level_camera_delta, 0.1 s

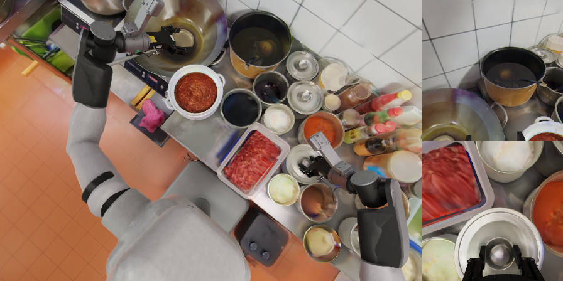R 342 821 57, -18 94 30, 86 0 52, 41. L -97 704 459, 72 57 40, 48 1 -88, 70. Camera 1187, 0 99 16, 100 0 0

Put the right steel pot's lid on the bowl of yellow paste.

R500500500500500500496
